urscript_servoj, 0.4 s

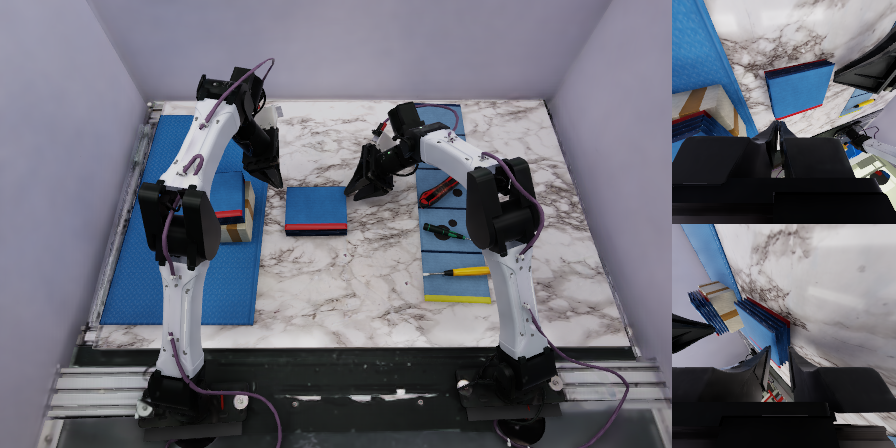R joints 17 138 110 -38 -42 32, 449 -36 48, 8 73 -68, -8 -68 -73, 26. L joints -13 138 137 -79 21 -11, 441 141 117, 7 -37 -93, -8 -93 36, 0. Camera -94 40 851, 49 -3 -87, -6 -100 0
servoj([0.2996, 2.4087, 1.9181, -0.6666, -0.7295, 0.5561]) # right
rq_move(173) # right
servoj([-0.2299, 2.4136, 2.3974, -1.3794, 0.3689, -0.1977]) # left
rq_move(255) # left

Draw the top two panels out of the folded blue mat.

servoj([0.3369, 2.4099, 1.9157, -0.6584, -0.7272, 0.5630]) # right
rq_move(175) # right
